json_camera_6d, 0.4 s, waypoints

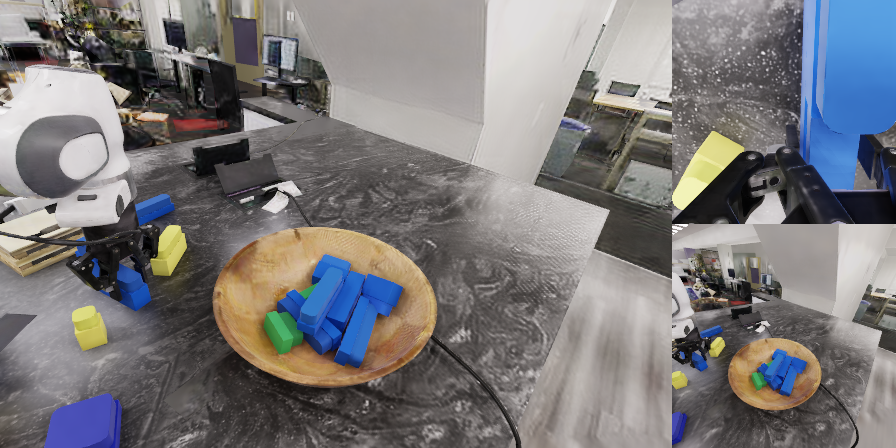R -360 107 577, -10 85 52, 43 -43 79, 46. Camera 460, 10 -85 -52
{"arm": {"position": [-0.360, 0.107, 0.577], "rotation": [-0.895, -0.307, 0.325, 0.434, -0.428, 0.793], "gripper": 0.046}}

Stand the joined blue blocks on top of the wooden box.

{"arm": {"position": [-0.359, 0.109, 0.575], "rotation": [-0.896, -0.305, 0.324, 0.434, -0.438, 0.787], "gripper": 0.000}}
